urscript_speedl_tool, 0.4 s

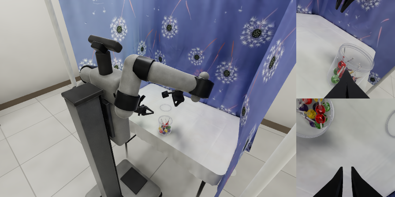R 195 625 836, -5 99 9, -4 -9 99, 12. L 30 689 829, 96 7 -26, -21 -42 -88, 0. Camera 814, 0 56 83, 100 0 0

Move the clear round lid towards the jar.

speedl(in_tool([-0.058, 0.098, 0.053, -0.03, 0.20, -0.35]), a=5) # right
rq_move(255) # right
speedl(in_tool([-0.039, -0.052, -0.042, -0.23, -0.02, 1.21]), a=5) # left
rq_move(255) # left
